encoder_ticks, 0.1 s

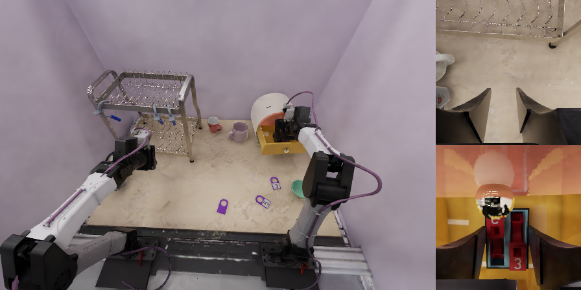R joints -7 112 91 -24 -9 -8, 517 -344 141, 71 7 -70, 9 -100 -1, 61. L joints -7 64 48 -25 -5 -4, 318 277 167, 75 -1 -66, -1 -100 0, 38. Camera -91 -47 801, 63 4 -78, 4 -100 -1
1966,3320,3080,1780,1940,1957,61,1973,2775,2598,1762,1995,2003,38

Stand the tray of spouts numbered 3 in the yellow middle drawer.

1966,3320,3080,1780,1940,1957,76,1940,2774,2593,1755,1974,1982,38
